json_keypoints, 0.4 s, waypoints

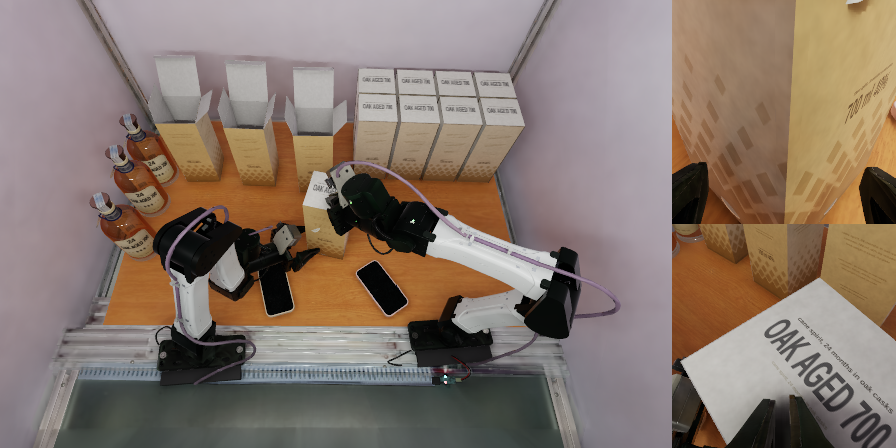R 255 -25 263, 68 47 -56, 56 -83 -1, 7. L 258 35 68, 40 -89 -21, -91 -41 1, 69. Camera -183 14 945, 48 -5 -87, -8 -100 2
{"right": {"points": [172.9, -81.3, 330.2, 247.2, -14.0, 263.0, 262.4, -36.3, 262.8]}, "left": {"points": [210.4, 142.4, 92.6, 217.7, 16.9, 68.3, 299.3, 53.6, 67.6]}}

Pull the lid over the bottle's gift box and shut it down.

{"right": {"points": [169.4, -98.3, 357.7, 244.1, -26.7, 295.5, 260.0, -48.8, 295.0]}, "left": {"points": [213.3, 116.1, 89.6, 222.4, -9.6, 66.7, 303.6, 28.4, 66.0]}}
